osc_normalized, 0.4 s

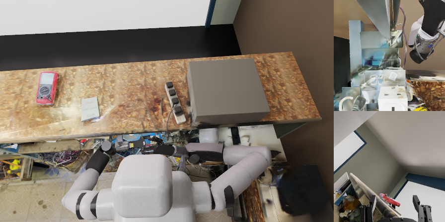R 228 33 357, 11 85 51, 64 -45 62, 70. L 315 26 110, 5 -100 6, -100 -5 2, 50. Camera -4 -44 1218, 42 -2 -91, -7 -100 0

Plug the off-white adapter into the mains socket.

[0.000, 0.000, 0.000, 0.000, 0.000, 0.000, -0.99, 0.033, -0.046, -0.025, 0.022, -0.028, -0.023, 0.79]
